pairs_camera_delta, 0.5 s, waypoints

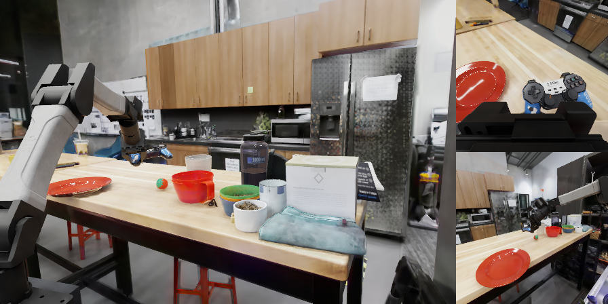R -340 36 983, -17 52 84, 96 -12 27, 31. Camera 279, -4 -99 -15

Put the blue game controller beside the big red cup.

position x=+26 y=+72 z=-159 rotation rx=-4.4 ry=-15.3 rz=-4.8 grip=-16
